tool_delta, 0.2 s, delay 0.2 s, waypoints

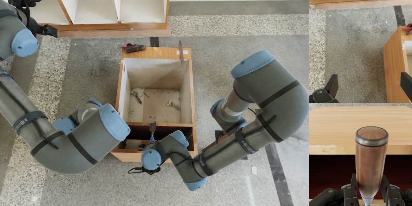R 0 1010 188, 2 94 34, -100 1 3, 35. L -470 642 602, 2 88 47, 100 -2 -2, 88. Camera 1065, 1 92 40, 100 -1 0

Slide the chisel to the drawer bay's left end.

R501569500500500500465
